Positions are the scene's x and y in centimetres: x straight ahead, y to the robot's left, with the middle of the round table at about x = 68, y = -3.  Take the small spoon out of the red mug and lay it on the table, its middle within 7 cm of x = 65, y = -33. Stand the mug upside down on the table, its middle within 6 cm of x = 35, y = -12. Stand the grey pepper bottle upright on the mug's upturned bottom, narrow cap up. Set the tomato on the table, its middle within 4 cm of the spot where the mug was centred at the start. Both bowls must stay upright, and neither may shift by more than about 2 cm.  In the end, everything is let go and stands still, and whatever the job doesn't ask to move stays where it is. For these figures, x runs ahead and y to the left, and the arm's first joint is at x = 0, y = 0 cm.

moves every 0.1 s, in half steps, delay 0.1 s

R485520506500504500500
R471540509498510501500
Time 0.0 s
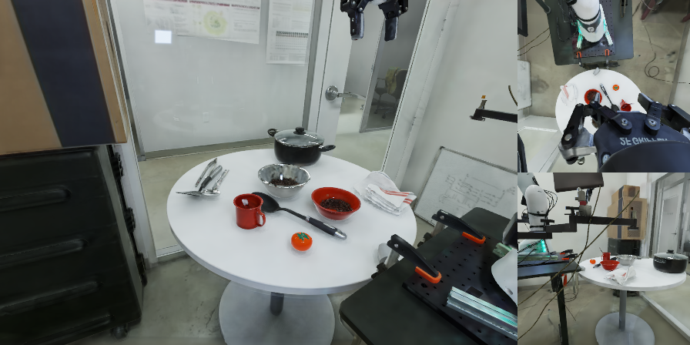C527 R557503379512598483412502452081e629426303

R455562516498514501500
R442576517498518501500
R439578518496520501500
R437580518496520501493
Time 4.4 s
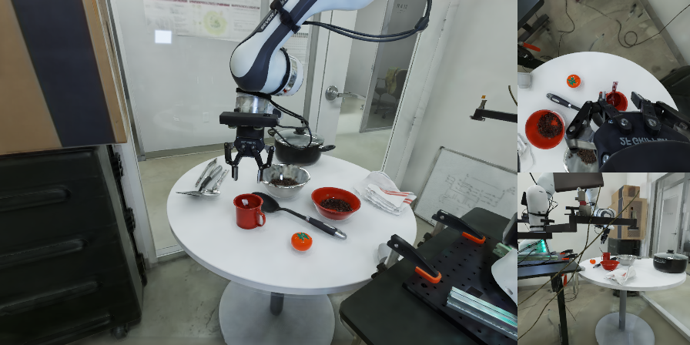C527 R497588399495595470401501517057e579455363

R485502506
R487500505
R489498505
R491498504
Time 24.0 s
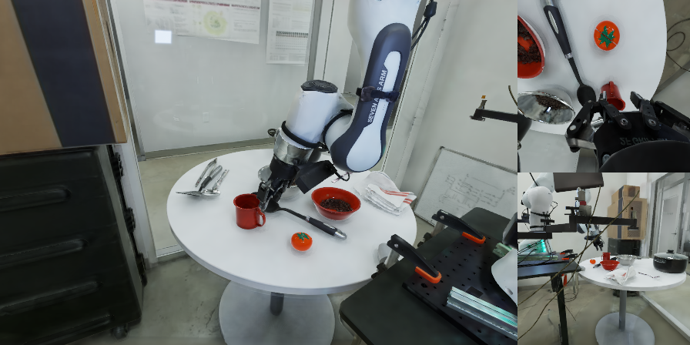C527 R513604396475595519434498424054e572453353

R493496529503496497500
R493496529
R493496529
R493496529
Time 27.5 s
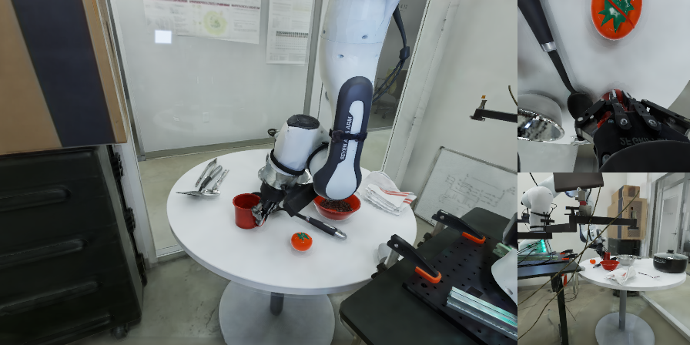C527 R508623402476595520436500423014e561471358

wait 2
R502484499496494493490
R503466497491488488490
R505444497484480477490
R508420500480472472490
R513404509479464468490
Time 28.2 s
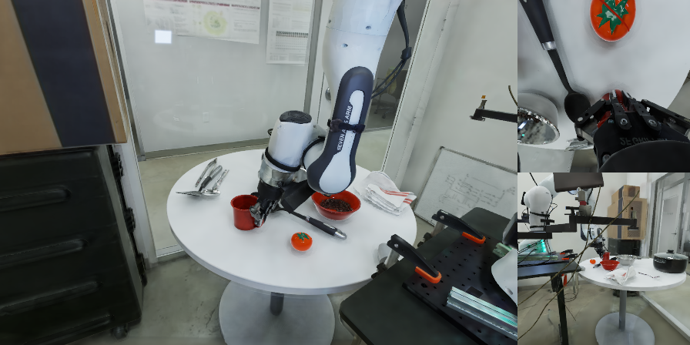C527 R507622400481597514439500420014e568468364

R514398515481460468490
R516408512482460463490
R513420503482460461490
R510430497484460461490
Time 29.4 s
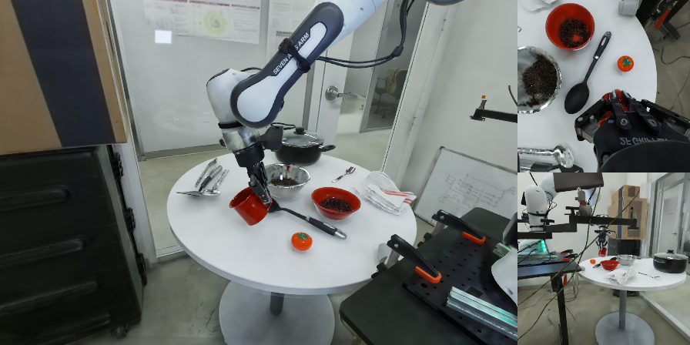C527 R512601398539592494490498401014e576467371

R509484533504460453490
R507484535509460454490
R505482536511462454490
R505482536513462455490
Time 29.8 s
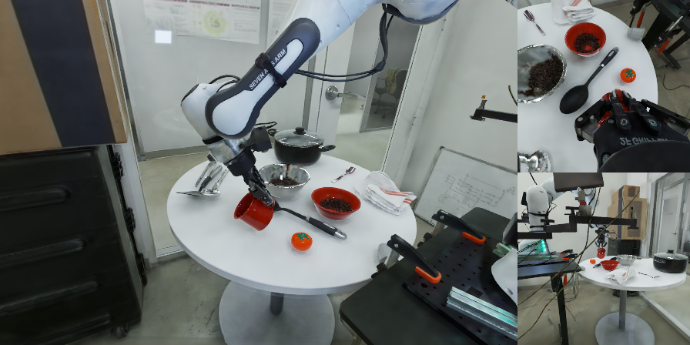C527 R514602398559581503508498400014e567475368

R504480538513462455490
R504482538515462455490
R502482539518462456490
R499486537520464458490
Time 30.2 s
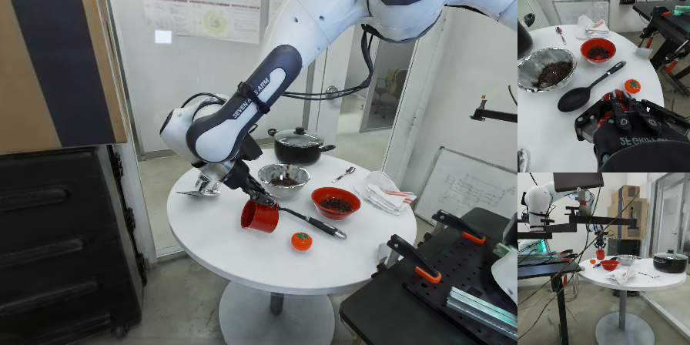C527 R516603398573566519527498404014e558484362

R499486535522466459490
R496488534522468463490
R494488534521472468490
R492484533515482478490
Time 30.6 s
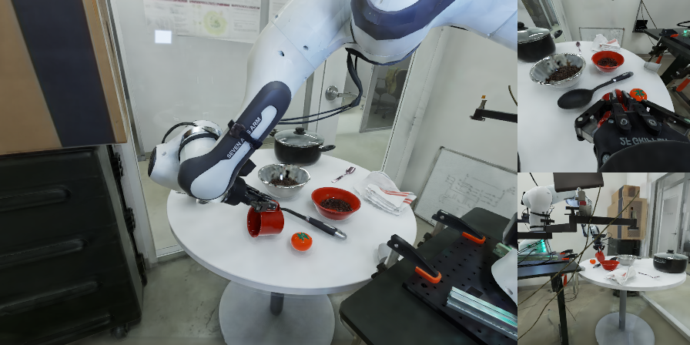C527 R517605399579549537543498410014e551493355

R493490531514486482490
R494494533512488484490
R496496532512490489490
R495498530510490491490
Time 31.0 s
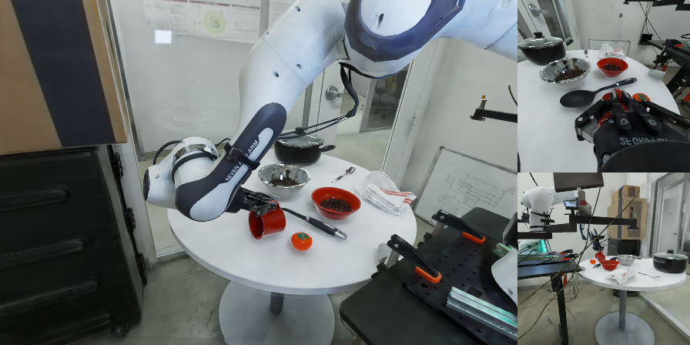C527 R517605400580540545550498413014e548498350

R494502526509492494490
R494500526507494494490
R494500526505496497490
R496500524
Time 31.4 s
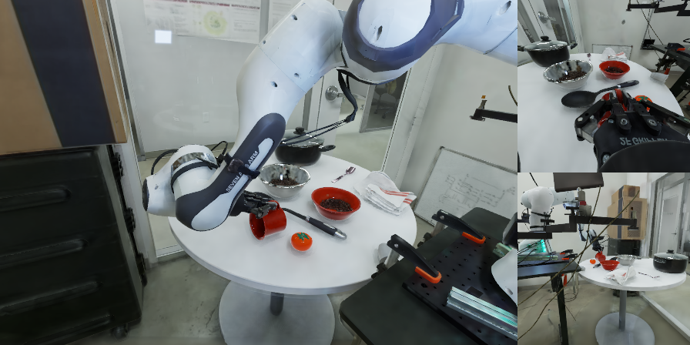C527 R517606400580536548552499415014e547501349

R496500524
R496500524
R496500524
R496500524
R496500524
R496500517
R499500511
R499500504
R498500501
R499500502504498501515
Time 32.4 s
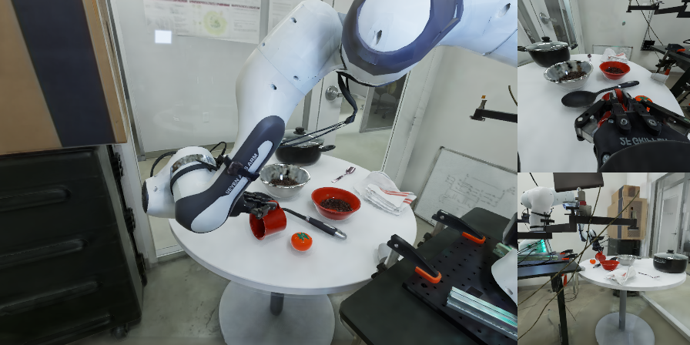C527 R516606400580535549553498415014e547502348

R499500502502498501515
R500498506502500501515
R498494509505500503507
R495486512505500503500
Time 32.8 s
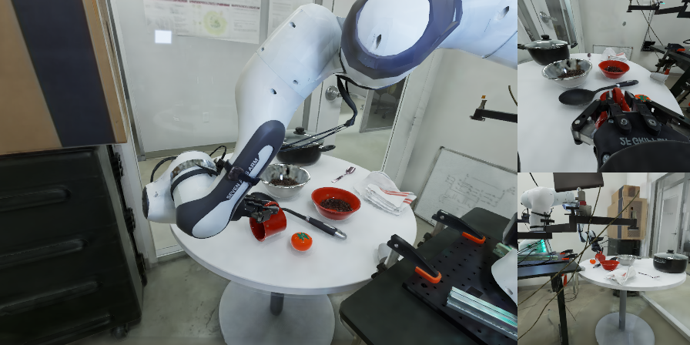C527 R517608399580534549553497415029e547502348

R493484512505500505500
R493484512505500505500
R495484512
R496486509
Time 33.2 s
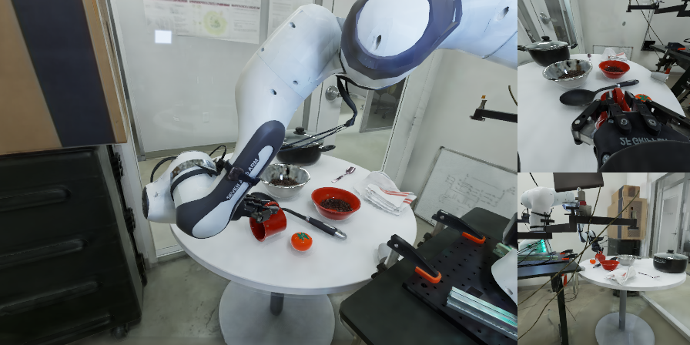C527 R517607399580534550553499415029e547502348

R500490506
R503494503
R504498501494500508500
R506502498489500513500
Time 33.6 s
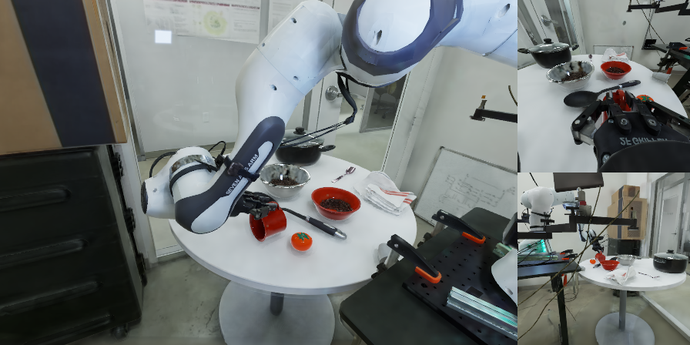C527 R516606401579535550553501415029e547501349

R505500497482500525500
R507498496476500535500
R509494496473500540500
R514490492470500543500
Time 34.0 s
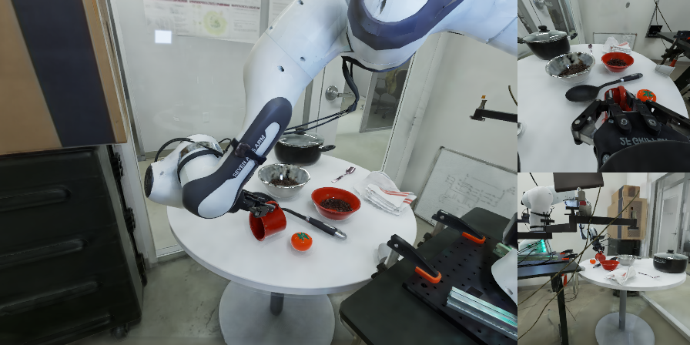C527 R514608401573550547553501415029e551493353

R520488489468500545500
R523490484468500545500
R526492479468502545500
R525494477468502543500
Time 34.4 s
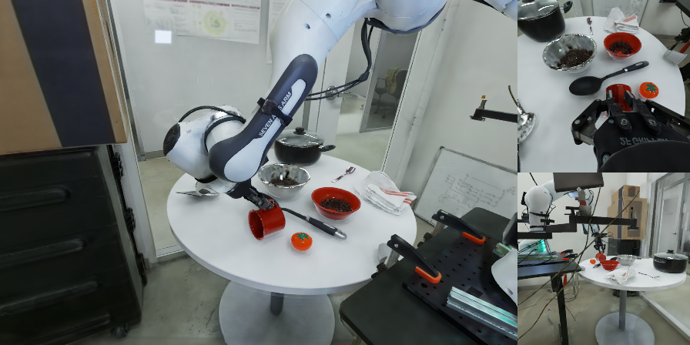C527 R512607403558572539554501416029e561478362

R523496478468502543500
R521496478466502544500
R519496479466500544500
R516494481466500544500
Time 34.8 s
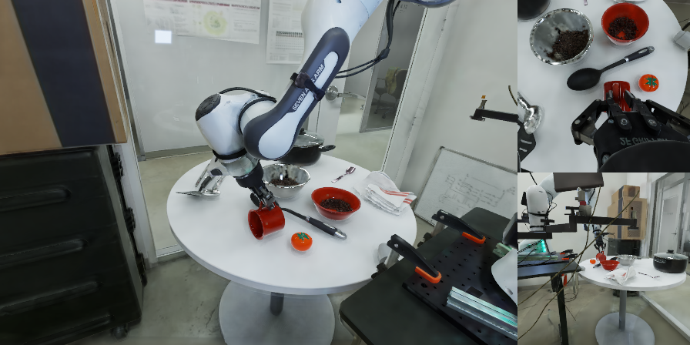C527 R513608402538589526553502415029e573467369

R514494484466498544500
R512494484466498544500
R509496487466498544500
R507496488466498544500
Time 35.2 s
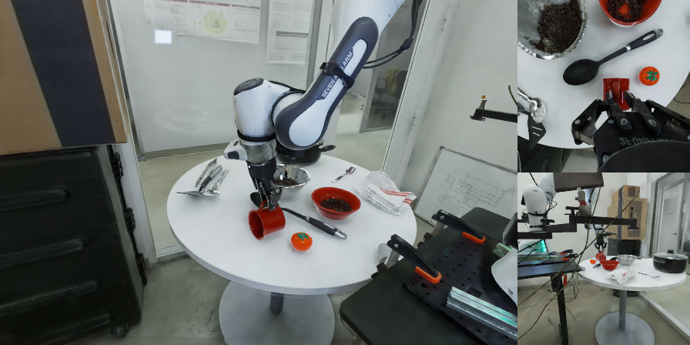C527 R514608401515598511552502415029e585462374

R506498490466498546500
R502498491468496545500
R500502492467496548500
R494508491467498548500
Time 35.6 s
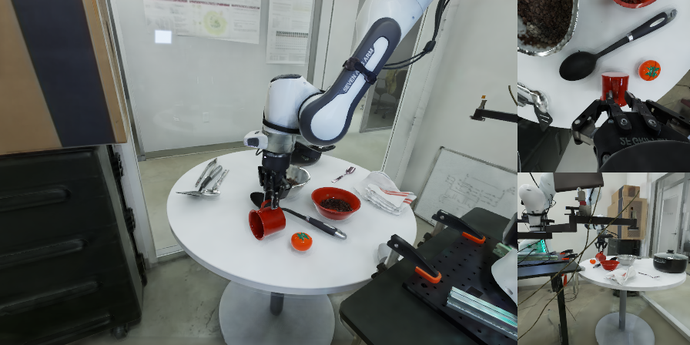C527 R515606400492600496553501415029e599461381

R490512492465498550500
R488514493465498550500
R484514494466498552500
R480514495466500552500
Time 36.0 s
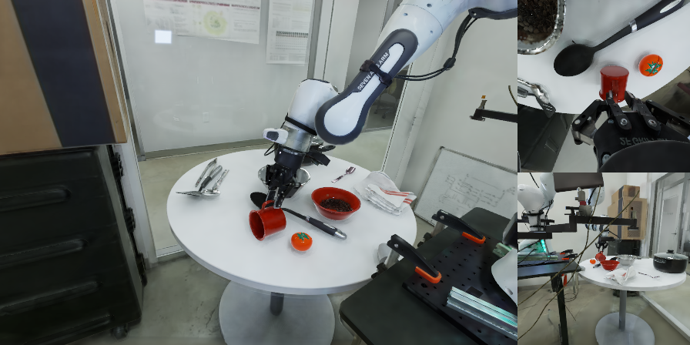C527 R516606399471594482553500415029e615469389

R478514495469500549500
R476514494470500545500
R476512494475500539500
R476512496477500533500
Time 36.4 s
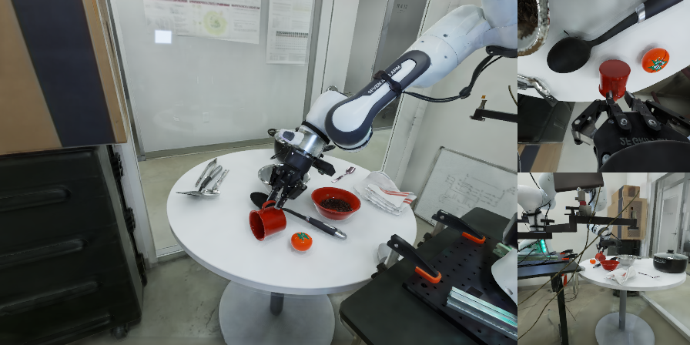C527 R516606399452583470553500415029e633483395

R479514497484498525500
R483516498487496520500
R485516498489496513500
R489516499491496506500
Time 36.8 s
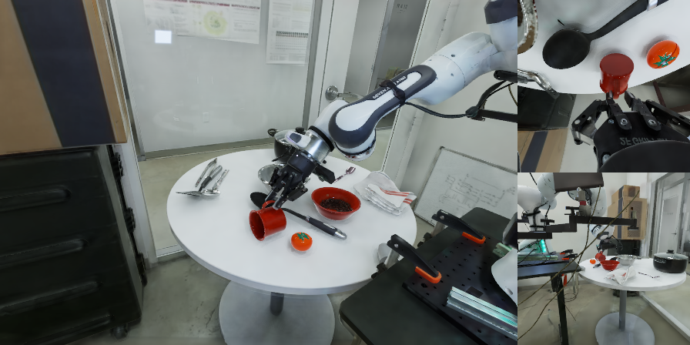C527 R514605399442574466552501415029e642493396

R491516498493496504500
R493516498494496502500
R496516499496496501471
R498516501496496501471
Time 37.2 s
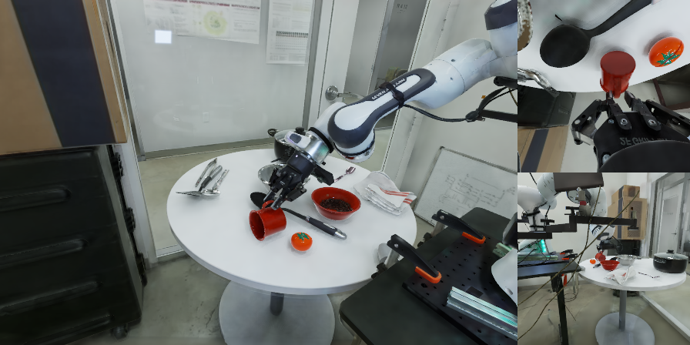C527 R513605398441572464552501415027e643496396

R498514501498498501474
R498510499498498501484
R499510498500500500486
R501510498499500498486
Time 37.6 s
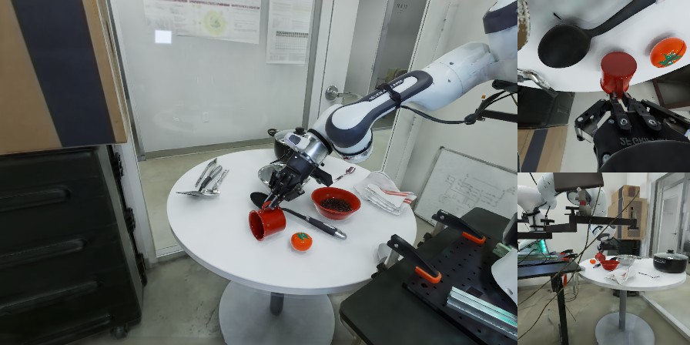C527 R513606399440571463553500415014e643498396

R501510498501500498486
R501510498
R501510498
R501510498
R501510498
R501510498
R501510498
R501510498
R501510498
R502510499
R502510499
R502510499
R502510499
R506484498506500490490
R510460499511500485490
R531432498517500471490
R549406500525500461490
R578400498532500448490
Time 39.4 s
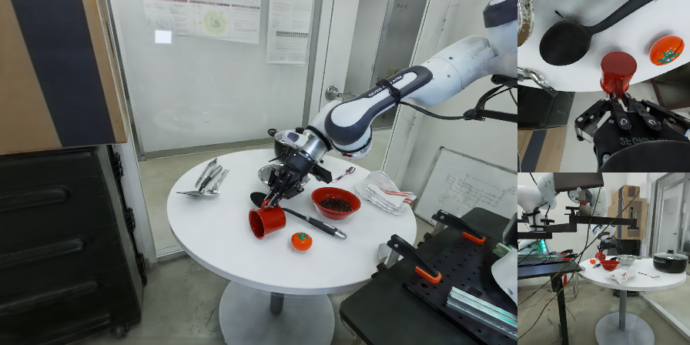C527 R513603399443574464553500415014e641492395

R602406496536500441490
R623426495538500439490
R633442495540502438490
R613460496533504450490
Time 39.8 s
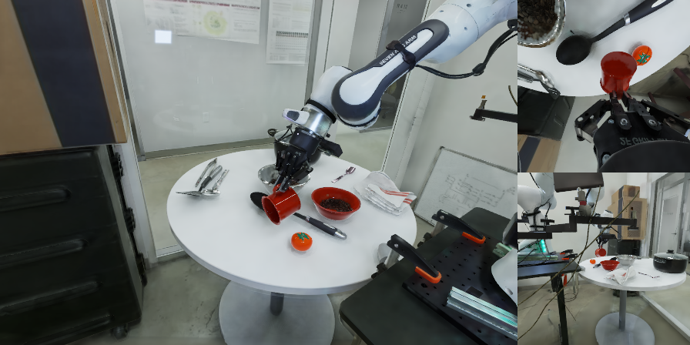C527 R521591399460588473555499416014e635468388

R613470496534504454490
R615474497534504454490
R600480497529504460490
R605480500531504459490
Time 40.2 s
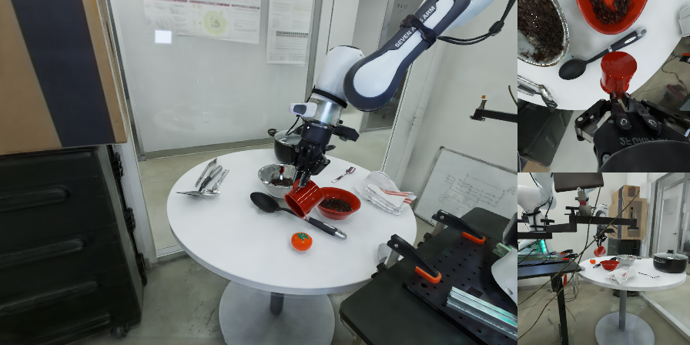C527 R534588398478596484555498416014e629450376

R612482500532504457490
R601484501529504461490
R608488503533504459490
R615488503535502458490
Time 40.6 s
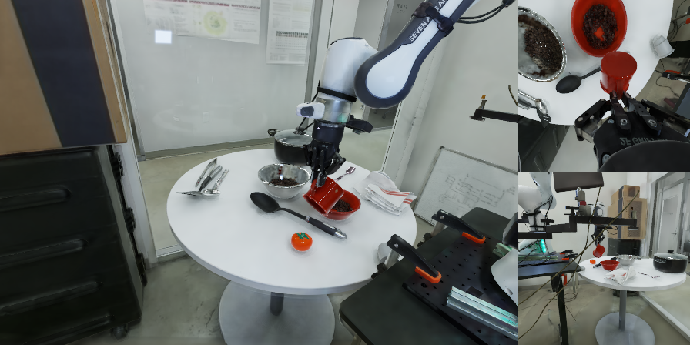C527 R546587397494600493555497416014e624441366

R602490503532502463490
R604494504533504460490
R609498505535504458490
R592500503530504465490
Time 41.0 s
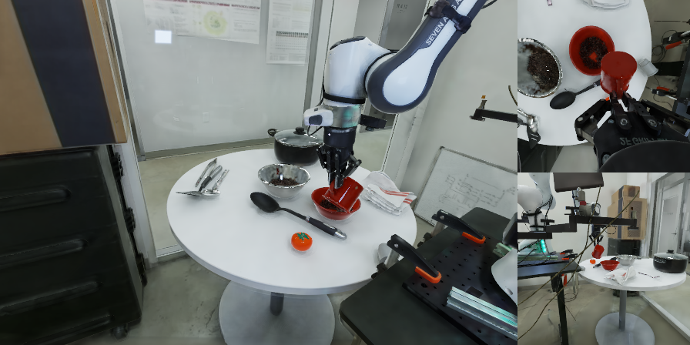C527 R559587397513599505555497416014e618436359

R589508502530504465490
R592516503532502465490
R577514503529502470490
R572530500527502470490
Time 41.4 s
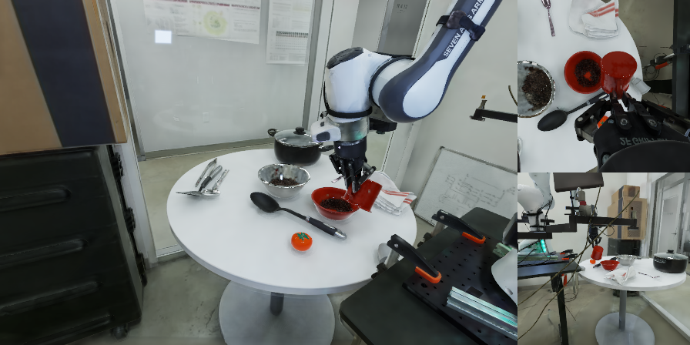C527 R572590398530594516555497416014e614435357

R570544498529504470490
R560548499524504473490
R549564498523504476490
R540576502523502476490
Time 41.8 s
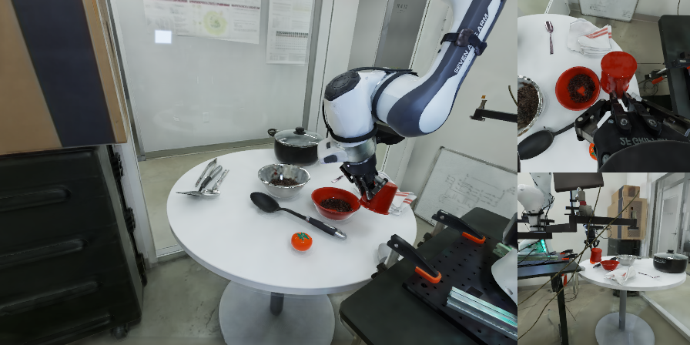C527 R582595397545585527554497416014e610439362

R533578506523502478490
R522584505520502480490
R514582507519502485490
R508574508517502487490
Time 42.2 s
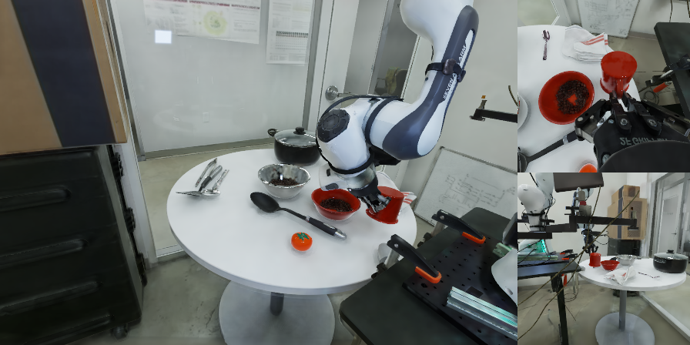C527 R588605396556576533554496416014e605449372

R504556509514502492490
R500546508514502496490
R499536511512502499490
R499530511512500499490
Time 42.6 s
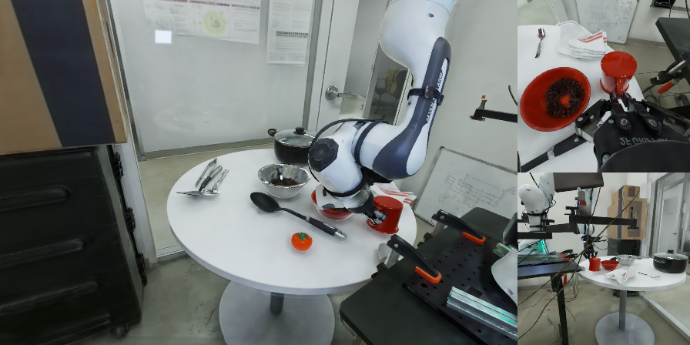C527 R589614396561571535554496416014e599459380

R499524511512500499490
R496522509513500501490
R496520507511500501490
R496520507511500501490
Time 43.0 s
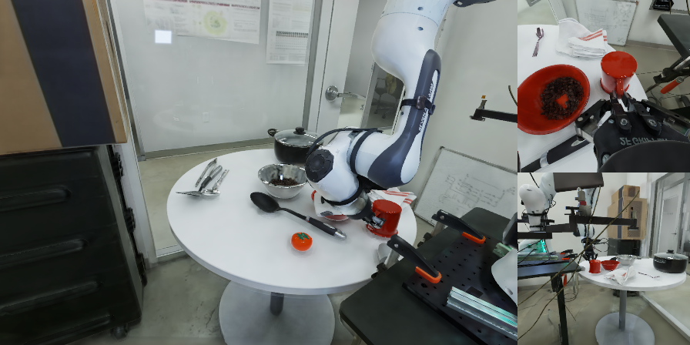C527 R590618396563569536553496415014e597464382

R498520509511500501490
R498514509511500501490
R498508507511500503490
R496502507509500504490
